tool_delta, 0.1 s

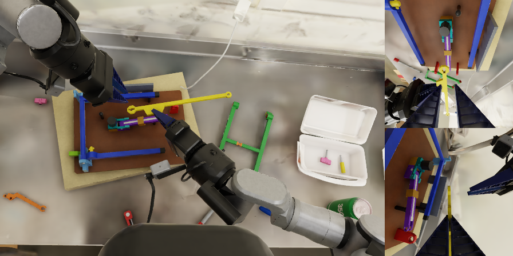R 8 711 279, -69 28 67, -26 -96 13, 5. L -66 680 305, 46 88 -7, -9 12 99, 25. Camera 878, 13 94 32, 99 -14 0

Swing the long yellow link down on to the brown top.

R504499502505500504495 L518509492498498500501
